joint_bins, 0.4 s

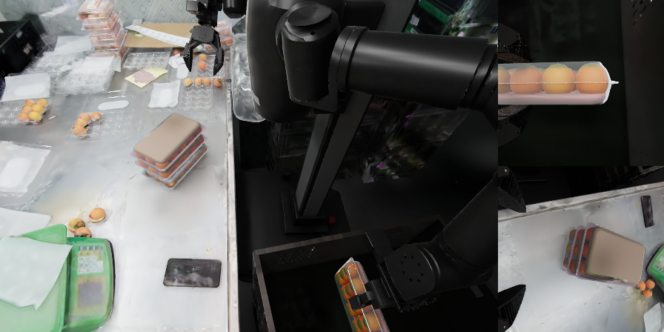R joints 28 -45 -26 -151 2 52 82, 273 -229 227, 17 57 -80, 96 -29 0, 92. L joints 99 36 24 -98 -41 -11 -9, -212 507 -23, 1 0 -100, -99 -12 -1, 51. Camera 112 633 756, -1 -62 -78, -100 2 0

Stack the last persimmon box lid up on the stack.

128 128 128 128 128 128 128 255 200 98 181 81 140 105 132 29
